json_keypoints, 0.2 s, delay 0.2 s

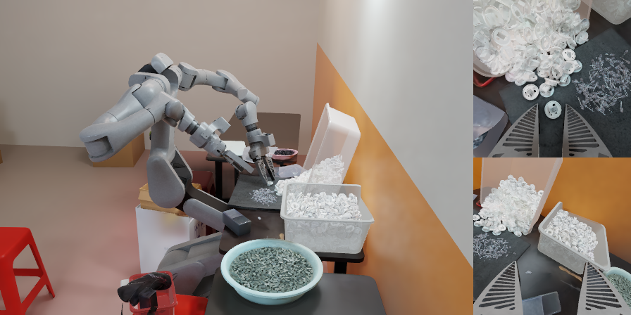R 365 -244 215, 76 6 -65, 35 -87 33, 119. L 445 119 26, 34 -24 -91, -59 -81 -1, 46. Camera 492 -1764 819, -10 93 -34, 99 10 0
{"right": {"points": [274.0, -251.0, 292.1, 340.8, -182.9, 191.5, 389.8, -304.2, 237.6]}, "left": {"points": [403.3, 148.0, 135.0, 425.1, 92.4, 25.9, 464.1, 145.6, 26.5]}}

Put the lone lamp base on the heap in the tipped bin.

{"left": {"points": [402.3, 147.1, 127.7, 426.8, 93.8, 19.0, 460.8, 140.9, 19.1]}}
